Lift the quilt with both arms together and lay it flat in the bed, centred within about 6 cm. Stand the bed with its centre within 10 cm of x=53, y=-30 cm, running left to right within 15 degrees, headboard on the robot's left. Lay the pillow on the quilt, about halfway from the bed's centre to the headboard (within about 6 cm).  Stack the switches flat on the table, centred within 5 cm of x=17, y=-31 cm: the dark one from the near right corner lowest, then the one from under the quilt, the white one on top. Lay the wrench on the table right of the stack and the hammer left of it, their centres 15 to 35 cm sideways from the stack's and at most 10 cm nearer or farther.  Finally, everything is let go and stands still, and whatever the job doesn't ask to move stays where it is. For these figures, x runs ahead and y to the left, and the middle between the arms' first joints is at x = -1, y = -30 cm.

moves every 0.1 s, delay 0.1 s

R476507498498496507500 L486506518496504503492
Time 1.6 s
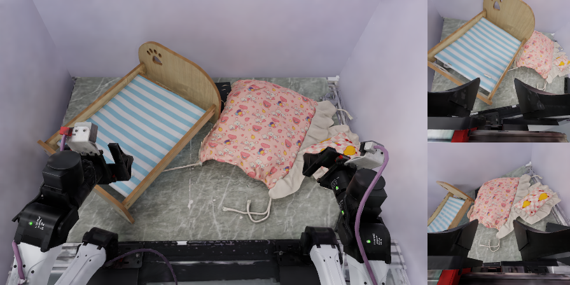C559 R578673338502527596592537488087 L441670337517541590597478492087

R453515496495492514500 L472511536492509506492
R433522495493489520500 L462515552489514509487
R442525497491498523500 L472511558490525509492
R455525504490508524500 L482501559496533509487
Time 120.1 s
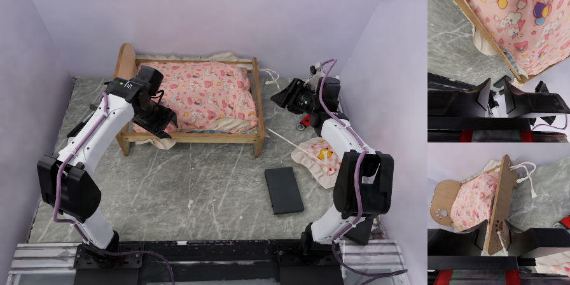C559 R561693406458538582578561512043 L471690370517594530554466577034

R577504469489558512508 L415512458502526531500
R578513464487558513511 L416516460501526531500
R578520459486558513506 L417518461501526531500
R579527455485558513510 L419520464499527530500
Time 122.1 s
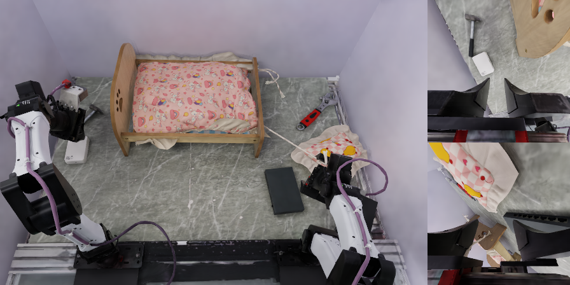C559 R590725353521579558460561431086 L398701375516584552594503466037

R544505490497516483500 L466545537492509507500
R542510486495516484500 L466546536491508507500
R542511484494517484500 L469547536491508506500
R539512483493516484500 L471547536491509506500
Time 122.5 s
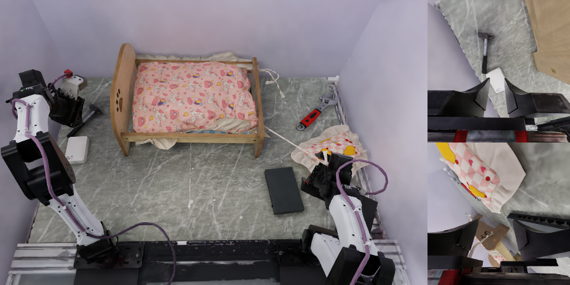C559 R591724355523576560460564435086 L389710395517582554591508460037

R534511484493514485500 L472548534490509506500
R529506488494511487500 L479540512488507505500
R525503491496509488500 L487532489487504504500
R520501493496508490500 L494525468485502503500
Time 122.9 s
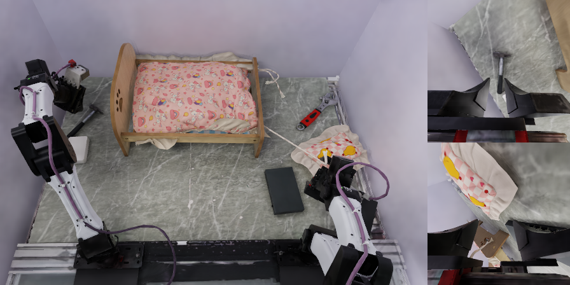C559 R596726352531577556459564435086 L382718415518580557588513454037

R516501494497506492500 L495519465485502503500
R513500495498505493500 L495519464485501503500
R509500497498504495500 L495519464485501503500
R506500497499503497500 L495518465485500503500
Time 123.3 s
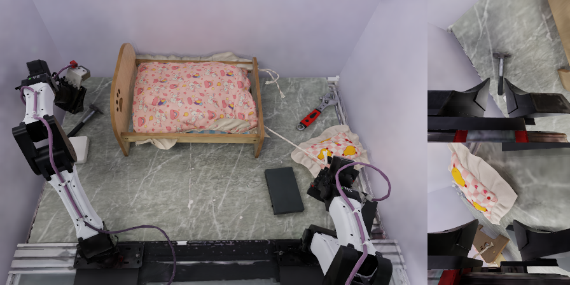C559 R599726351538576553460565436086 L382719415519581556587513452037

R503501498 L494515468487499502500
L495509475490499502500
L497503483493499501500
R498501500 L497498489496498500500
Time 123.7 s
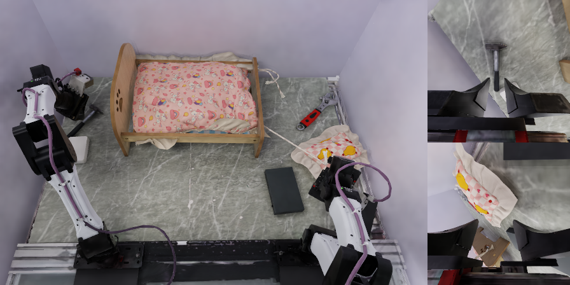C559 R601726351541575552460566436086 L383725409518586547586510449037

R498501500 L497495495
R498501500 L498493499
R498501500 L499493502
R498501500 L500494504
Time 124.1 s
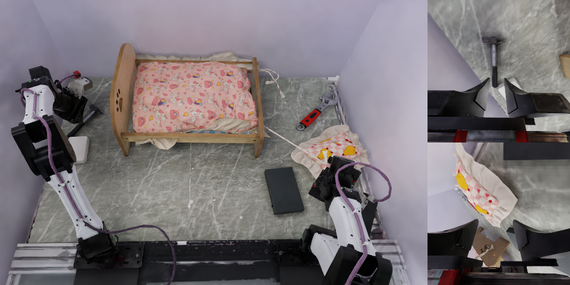C559 R601726351541575552460566436086 L382725406518588544586508450037

L501497504
L501498504
L501499504
L501499504
L501499504
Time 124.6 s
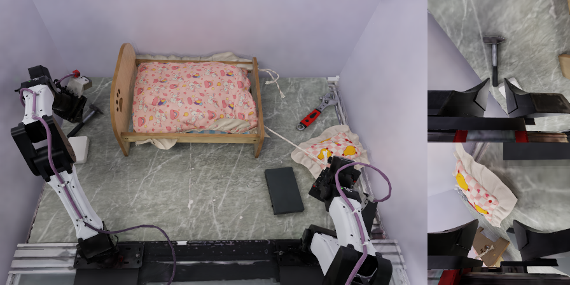C559 R601726351541575552460566436086 L382724406517588545586508450037

L500499504
L501499504
L501500503
L501502502
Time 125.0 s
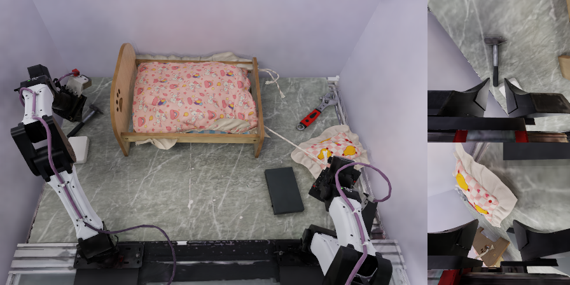C559 R601726351541575552460566436086 L381723406517587545587509451037

L500502501
L501502501
L501502501
L501502501
L501502500
L500502500
L500503500
R501507504 L503513510498500499500
R502513507 L507523520496499498500
R503517512 L509535528493499497500
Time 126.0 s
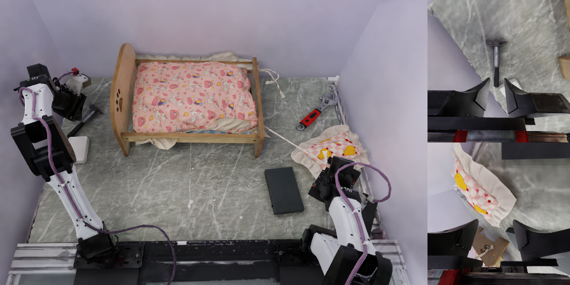C559 R601728350540576551459565436086 L381722409517586548587510451037

R503508513503500499500 L512538517491499497500
R506503519506500498500 L517546511488499496500
R509499525509500496500 L516545508488498496500
R509499523507500497500 L509533508491498498500
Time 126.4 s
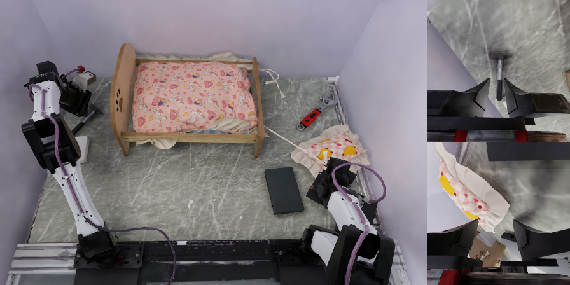C559 R601734352539578548459562433086 L383730418519587546587507451037

R512497523508500496500 L506534504492498499500
R514496521507499495500 L506535495491499499500
R516495523507499494500 L504535496492499500500
R519495523507499493500 L503536499494499501500
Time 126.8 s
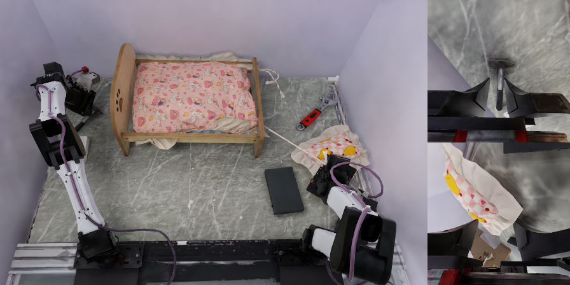C559 R603734358541574553460567438086 L384736421520588544588504452037

R500500500500500500500 L500500500500500500500
R500500500 L500500500500500500500
R493501489 L500497499
R493502486 L501498499
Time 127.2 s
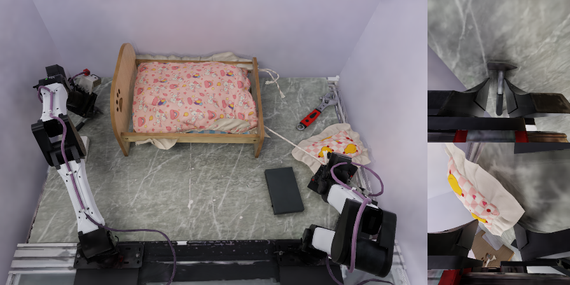C559 R604734360541573555459569440086 L384739422521588543588503453037

R494501489 L501498499
R496501492 L501498499
R499501496 L500498499
R500501497 L500498499
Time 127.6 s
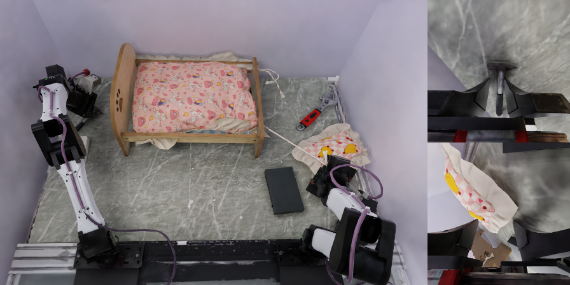C559 R603734357541573554459568439086 L384739422521588543588503453037

R500501497 L501498499
R495499502501499495487 L501501498499500500475
R490496506504497492487 L502504497499500501475
R488494512509496489504 L502507497498500501493
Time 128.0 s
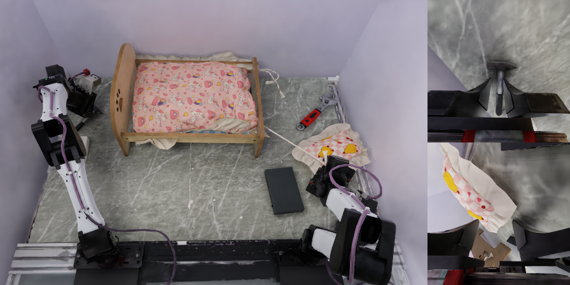C559 R601735357540573554461568438078 L384739422521588543588502452022

R491491517514497487513 L502509496497500501509
R497493514512499490510 L503509495497500501508
R503497512509500492500 L503512494497500502513
R508498511506501494500 L504515493496500502512
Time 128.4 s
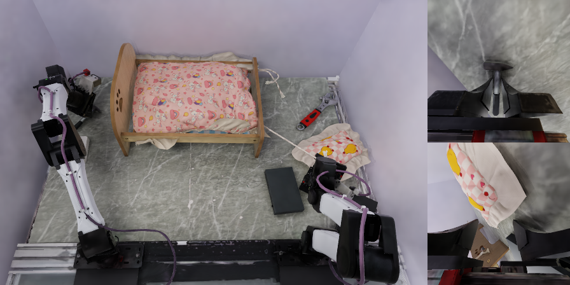C559 R597733361544563564471577444086 L384740422521588543588503452024

R511499511505501494500 L504513493496500502509
R512499509504501494500 L504513492495500501500
R512499507503500495500 L505514492495500501500
R513500505503501495500 L505514492495500501500
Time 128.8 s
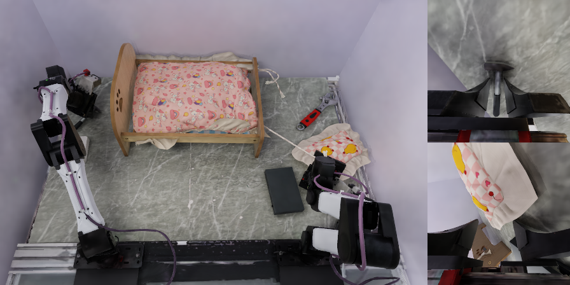C559 R597733365545558568473581448086 L384740422520587544588504453034

R514500505502501495500 L505514492495500501500
R512500506502500495500 L505514492495500501500
R510500505501500496500 L505514492494500501500
R508501503501500497500 L504513492494500500500
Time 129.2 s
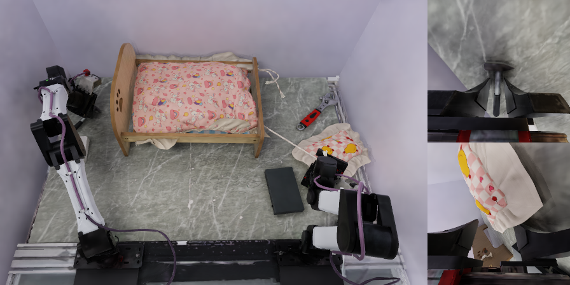C559 R600732366547555569475583451086 L384740422519587545588505453034

R505501501 L504513492495500500500
R505501500 L504513492495500499500
R505501500 L504513492495500499500
R505501500 L504513492495500498500
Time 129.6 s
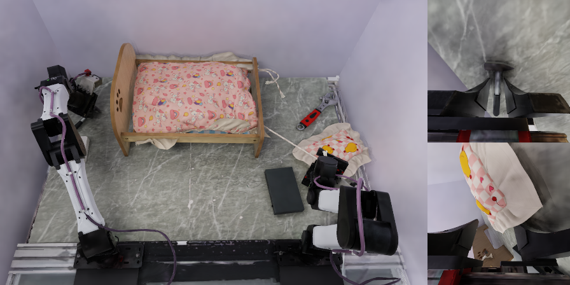C559 R600732367548554569476584452086 L384740422518588544588506453034

R504501500 L504513492495500498500
R502502500 L504513492495500498500
L504513493495500498500
L504513493495500498500
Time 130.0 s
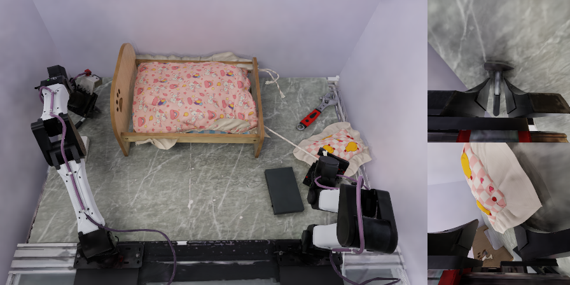C559 R602732367548553570477584452086 L384740422518588544588506453034

R500502498 L503512494496500499500
R500502498 L503512494496500499500
R500502498 L503512494496500499500
R500502498 L503512494496500498500
R500502498 L503512494496500498500
R500502499 L503512494496500498500
R500502498 L503512494496500499500
R500502499 L503512494496500499500
R500501499 L503512494496500499500
R500502499 L503512494496500498500
R502500502503500497500 L503507495496500498500
R505499505507500495500 L502503496496500498500
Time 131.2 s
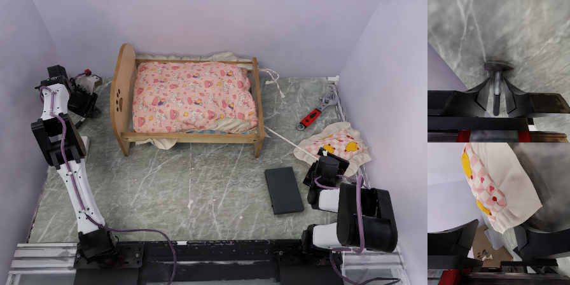C559 R602732367548553570477585452086 L384740422518588544588506453034

R505498505507500495500 L502503496496500498500
R505498504504500496500 L501503498497500499500
R503498501501500497460 L499503499498500499466
R502500500500500498460 L498503500499499499466
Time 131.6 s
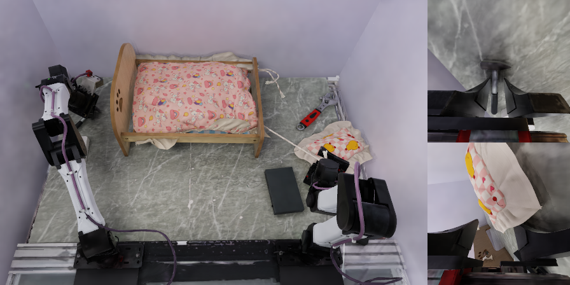C559 R602732368550547573480588457080 L385740420519589541588503452028

R502497502501500499460 L497502502500499500478
R502488509505501499460 L497502502500499500488
R502485510507501499460 L497502502501500500488
R502485511507501499474 L497502502501500500488
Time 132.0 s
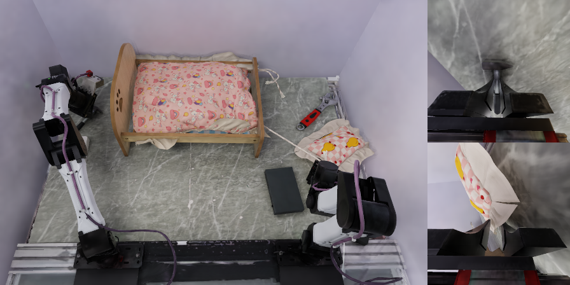C559 R603735366550551570481586452016 L385740420519590540588503452013

R501488509505500499495 L498502502
R500491507504500499500 L498502502
R500492506503500499500 L498502502
R498480505505499499496 L498492501
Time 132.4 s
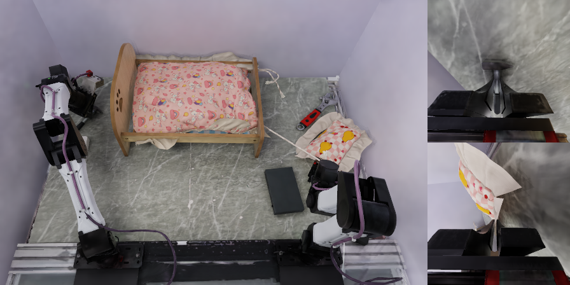C559 R603733367550548572481587455006 L385740420519590540588502452013

R497469504506498498496 L499483501
R496459503507498497496 L499474500
R494459501506497497496 L499464499
R492466498502496497496 L501453490
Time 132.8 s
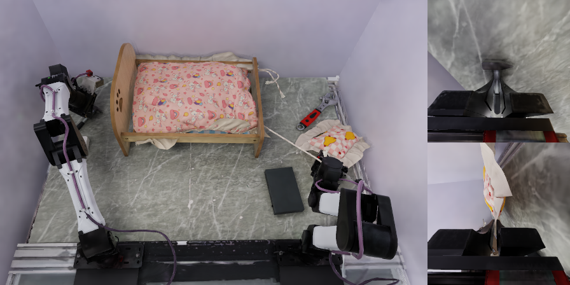C559 R603721370552538577483592466006 L385740420520590538588501452013

R491472497499495497496 L503443483503500501490
R490470498499494497496 L504436474504500501490
R489466501500493497496 L505425467506499502490
R489480501498494498496 L501427479509500503490
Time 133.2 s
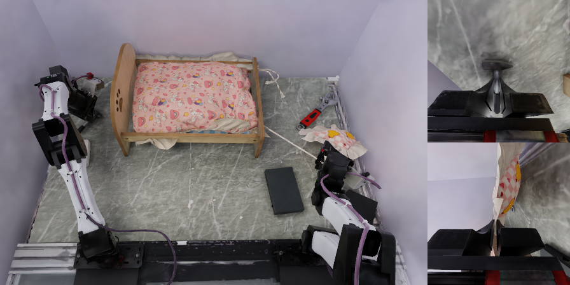C559 R603707370551529581488595473006 L388738413522592531588495452013

R488480503498491499496 L499432479512497504490
R486479505498489500496 L496442478514495505490
R486474506499487500496 L497454470511493504490
R485463509502486500496 L495455469512491505490
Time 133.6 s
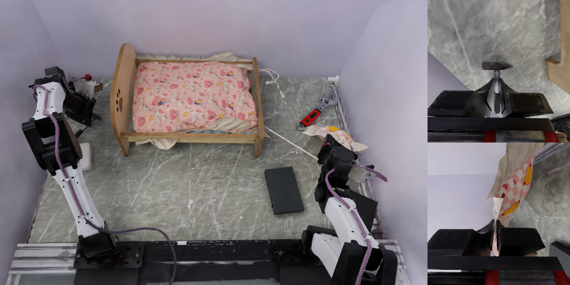C559 R601698372548527583491596474005 L391731401523593530588493454013

R487462508502486499496 L492455475514491506490
R487464508501486499496 L493456475514491507490
R485462508502486499496 L493458473514490506490
R485460508503486500496 L493460471514490506490
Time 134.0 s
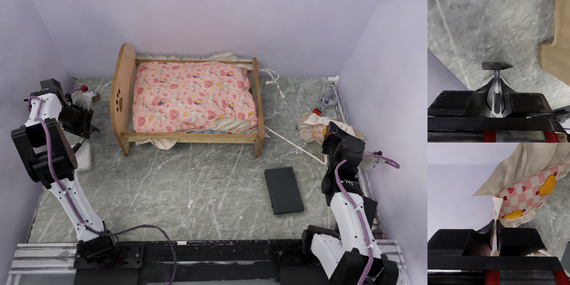C559 R599685375540523589495597477005 L393729388520593531592494461013

R485461507503486500496 L494464471513490506490
R486460508503486499496 L494465470512490506490
R486460508503485499496 L494467470512491506490
R485464509502485499496 L495469471511491506490
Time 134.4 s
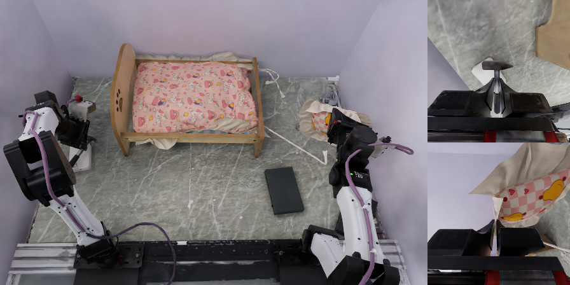C559 R597671377532517593498598483005 L394726375516593534595495468013

R485463509502485500496 L495471468511491506490
R484462509502485500496 L495473467510490506490
R485463508502485499496 L496475467510491506490
R485461508503485499496 L497476467509491506490
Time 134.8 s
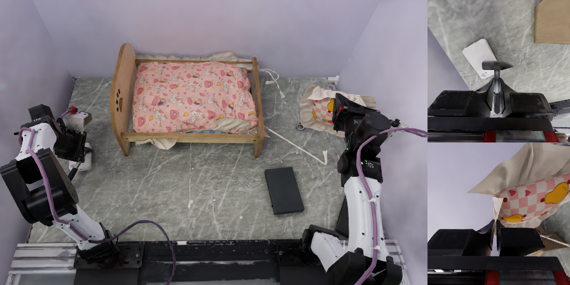C559 R595657381522513597500599487005 L395724362512592536597497476013

R486461508503485499496 L498478467509491506490
R486463508503486499496 L499480469509491505490
R488476505502489500496 L505485469508490505490
R490490501500491500496 L512488469508489505490
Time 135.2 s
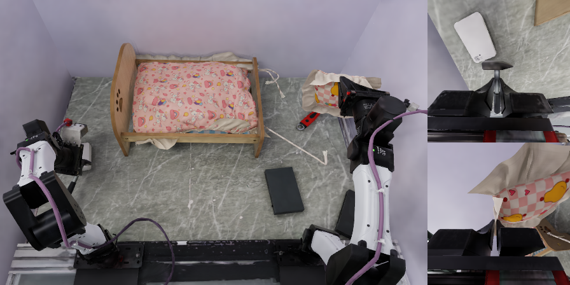C559 R593644384513508599503600492005 L396723349508592539599498484013

R492501499499494500496 L511490478507492504490
R494503499498495500496 L516492484507493504490
R495501500499496500496 L521495489507494504490
R495500500499496500496 L520497492506494504490
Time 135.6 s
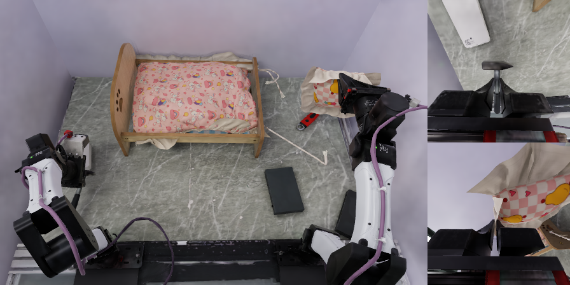C559 R591643384510508599503600492005 L401723340504592540600499492013

R496499500500497500496 L527499497506495504490
R498498500 L528499503507494504490
R499498499 L529501505507494504490
R500498500 L532503505507493504490
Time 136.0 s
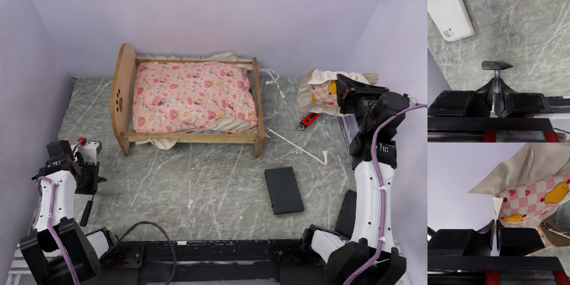C559 R590644384507509599503600491005 L412727336503592538600500493013

R500498500 L529502509508491504490
R501498500 L528502512509490504490
R501498500 L518498513510490503490
L513496514510490503490
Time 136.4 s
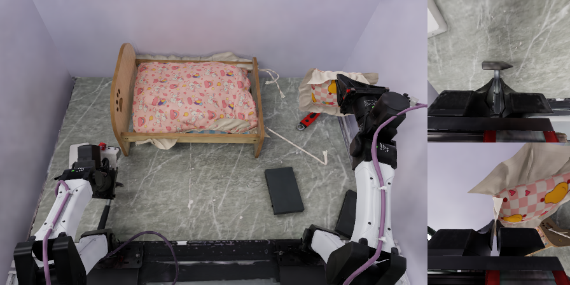C559 R590643384506509599503600491005 L424731334501593536600502493013

L510494515511491502490
L512494515511493502490
L512495513510494501490
L510494513510494501490
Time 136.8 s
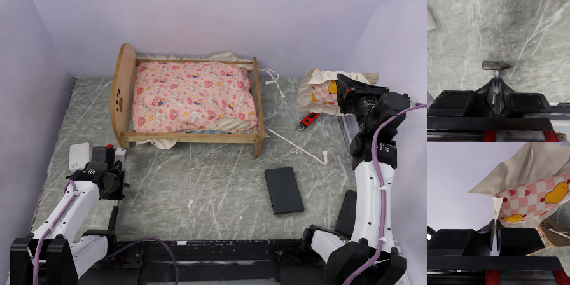C559 R590643384506509599503600491005 L429733334498593537600503498013

L507494513510494501490
L506494513509495501490
L506495513509496501490
L506495513508496501490
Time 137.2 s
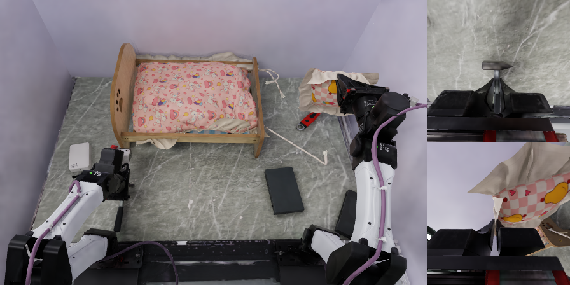C559 R590643384506509599503600491005 L432734334497592538600503500013

L505495512509497501490
L503493512509497501490
L500492512509497501490
L499491513509497501490
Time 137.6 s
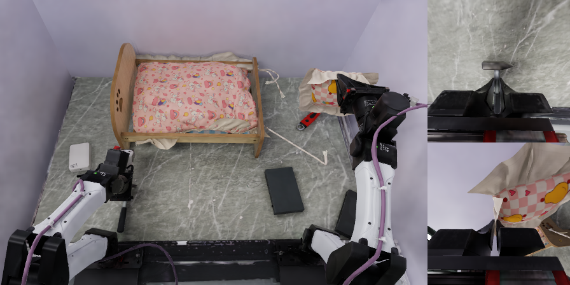C559 R590643384506509599503600491005 L434735334496593538600504502013

L499491513509498501490
L499491513508498501490
L499491513508499501490
L499492511508499501490
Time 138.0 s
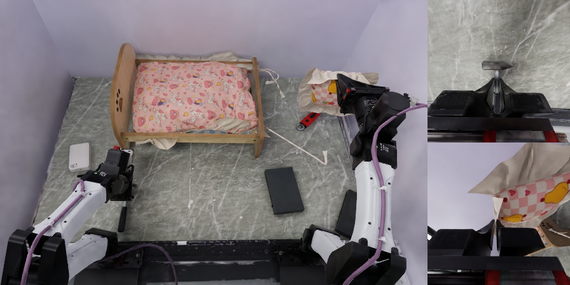C559 R590643384506509599503600491005 L434735335495592539600504503013

L500492509506499500490
L500494506504500500490
L500498502
hold
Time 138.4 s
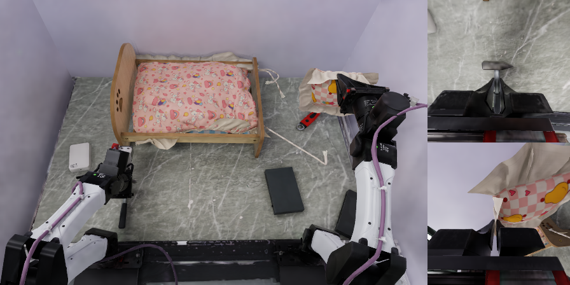C559 R590643384506509599503600491005 L434733337494589544600504504013

hold
R485500503500498500496 L500503500
R470500506501496500496 L500506500
R457501508501495500496 L500508500
R462502507501495500496 L500509499
R466504508500498501496 L499510498
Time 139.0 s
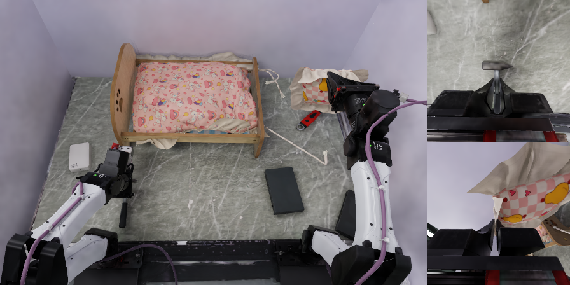C559 R581642385501507600504600493005 L434733338495589545600504504013

R468506510499499501496 L499511499
R462508512498499501496 L500512499
R466507510 L500511498
R468504509500499502496 L499510499
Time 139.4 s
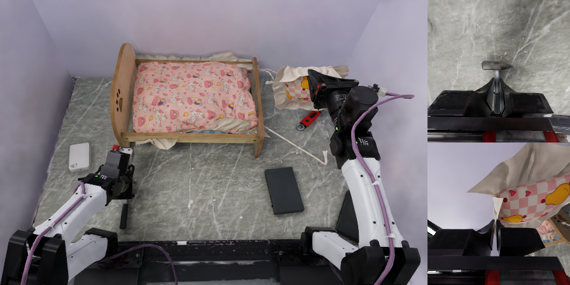C559 R569643388495508600506600493005 L434736338494589545600504504013

R468500509501500502496 L500510499
R461499510501499502496 L500511499
R466500508 L499510499
R467500508501498502496 L499507499
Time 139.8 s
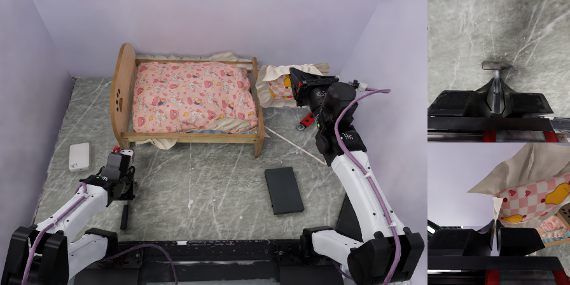C559 R557644390491508599507600493005 L434738338494589545600504504013

R468500508501499502496 L500504499
R461499510501498502496 L500503499
R465500507 L499504498
R464501507501498502496 L499504497
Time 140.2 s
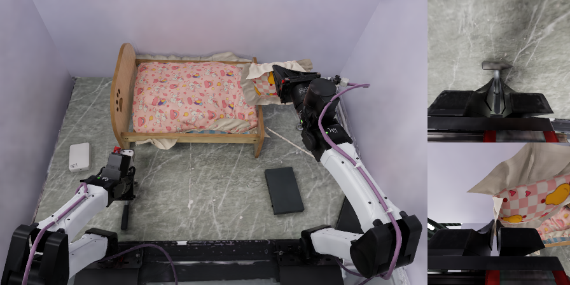C559 R546645393487507599507600494005 L434738338495589545600504504013

R465501507501498502496 L499504497
R459499509501498502496 L499503497
R464500507
R464501506500497501496 L500500500500500500527
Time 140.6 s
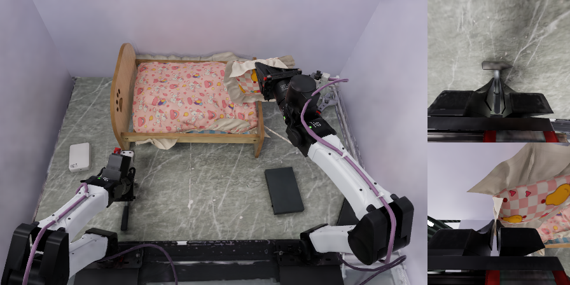C559 R534645396483506598507600495005 L434739337494589544600504504013

R464501506500498501496 L500500500500500500527
R457500508500497502496 L500500500500500500524
R463502505500497502496 L499501498
R462505505500497501496 L499501497
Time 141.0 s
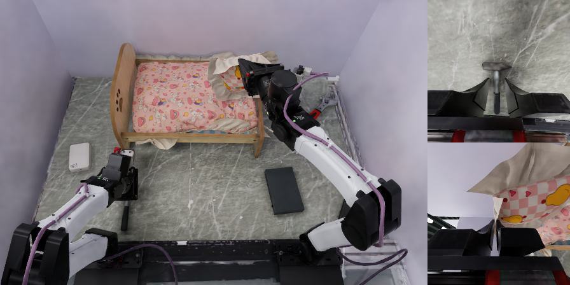C559 R523645399479505598507600496005 L434739338495589546600504504038

R463505505499497501496 L499501497
R456501507500497501496 L500501497
R462502504500497502496 L500501497
R461505503499497501496 L500501497
